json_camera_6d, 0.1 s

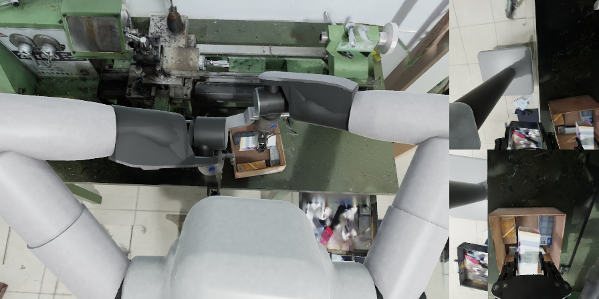R 97 -24 905, 0 31 95, -8 -95 31, 34. L -17 95 791, 10 46 88, 9 -89 46, 54. Camera 971, 0 -31 -95
{"right": {"position": [0.097, -0.024, 0.905], "rotation": [-0.997, 0.077, -0.022, -0.080, -0.947, 0.312], "gripper": 0.034}, "left": {"position": [-0.017, 0.095, 0.791], "rotation": [-0.991, -0.031, 0.128, 0.086, -0.886, 0.455], "gripper": 0.054}}

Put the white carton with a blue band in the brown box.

{"right": {"position": [0.095, -0.020, 0.917], "rotation": [-0.996, 0.084, -0.024, -0.087, -0.946, 0.313], "gripper": 0.024}, "left": {"position": [-0.017, 0.095, 0.791], "rotation": [-0.991, -0.031, 0.129, 0.087, -0.886, 0.456], "gripper": 0.054}}
